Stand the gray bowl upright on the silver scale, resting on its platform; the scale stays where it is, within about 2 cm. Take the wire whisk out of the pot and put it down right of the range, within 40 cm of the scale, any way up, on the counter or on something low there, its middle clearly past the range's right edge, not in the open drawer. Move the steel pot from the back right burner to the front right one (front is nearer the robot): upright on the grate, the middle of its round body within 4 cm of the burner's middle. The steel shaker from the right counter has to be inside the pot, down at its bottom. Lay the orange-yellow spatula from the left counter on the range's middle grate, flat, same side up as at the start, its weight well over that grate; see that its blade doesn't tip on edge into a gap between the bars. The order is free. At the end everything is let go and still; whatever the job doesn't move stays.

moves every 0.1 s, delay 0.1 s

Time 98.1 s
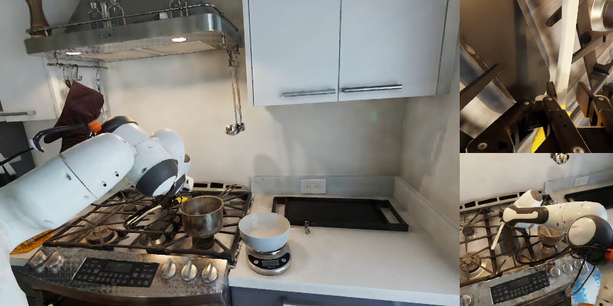C514 R410632541458577547442437551029e440535403

R512459471498499491500
R507453467495498482500
R501451464493499476500
R496455464491500472540
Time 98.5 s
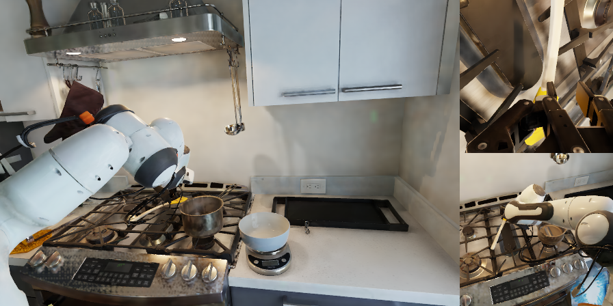C514 R412622537462579547437440549029e440526399

R496459465490502469540
R499460467490503468540
R502459469492503468540
R503457471493503469538
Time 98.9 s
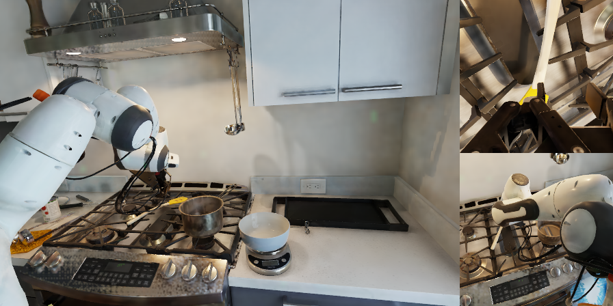C514 R408611530482590539422463550055e426508397

R504456472494503470529
R504459474495504473520
R503462477496504475511
R504472482498503483500
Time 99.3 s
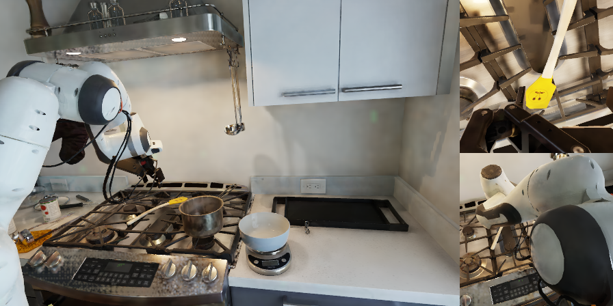C514 R406601524507594532414489551088e411496394

R505482488500503490500
R507490492501503495500
R509495494502503496500
R506496496502503497500
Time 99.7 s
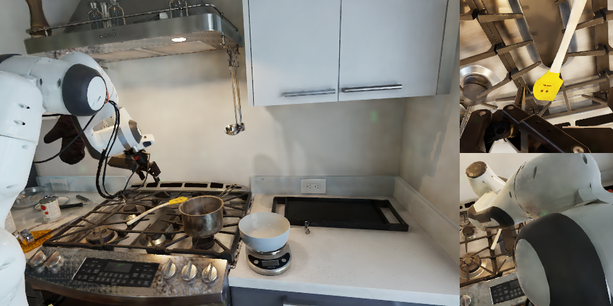C514 R406596522517594530414499551089e406492392

R503495497502503498500
R500493498502502498500
R499494499
R499496499
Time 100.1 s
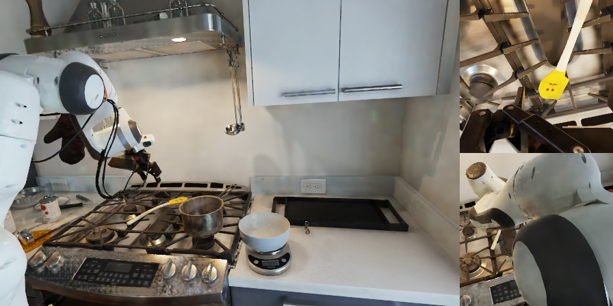C514 R407596521520593530415500553089e405492391

hold
hold
R500502501
R500502502
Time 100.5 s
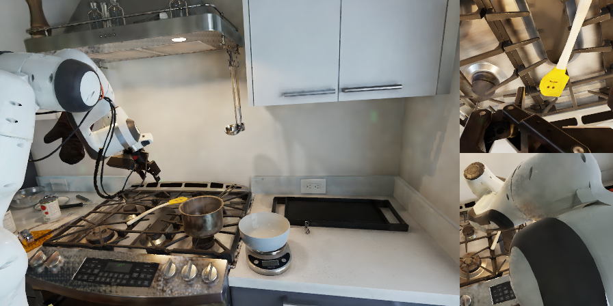C514 R407595520521593531415501553089e404491390

R500501502
R499501502
R500501502
R500501502
R500501502
R500501502
R500501502
R500501502
R500501502
R500501502
R500501502
R500501502
R500500502
hold
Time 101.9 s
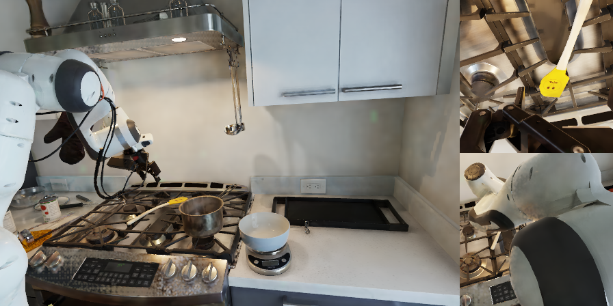C514 R407595520520593531415500553089e404491390

hold
hold
hold
hold
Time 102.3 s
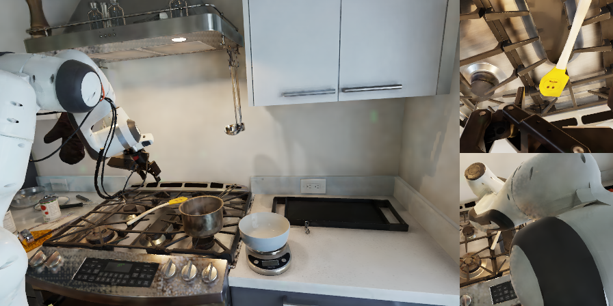C514 R407595521520593532416500553089e404491391

done
